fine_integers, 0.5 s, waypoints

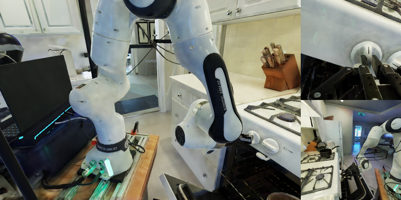R 549 162 -59, 81 51 -28, 58 -73 35, 11. Camera 294 -442 350, -25 89 -38, 97 25 -6
54908,16163,-5937,-21715,-10933,-18102,1092

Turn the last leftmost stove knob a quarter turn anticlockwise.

55065,16361,-5976,-20188,-17560,-19781,0
